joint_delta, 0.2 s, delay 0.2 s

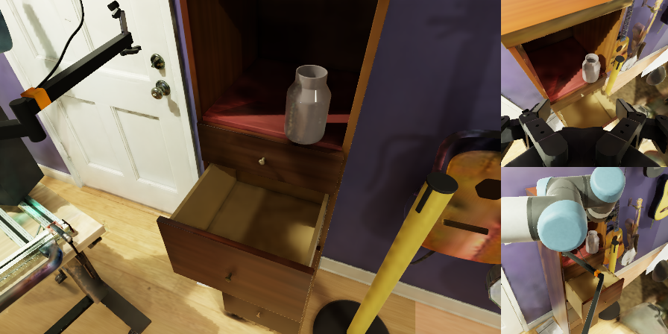R joints -226 -71 71 -92 -45 273, 665 -235 403, 53 48 -70, 67 -74 1, 85. Camera 863 -617 418, -8 74 -67, 99 10 -1

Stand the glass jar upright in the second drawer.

R577695252589483456501
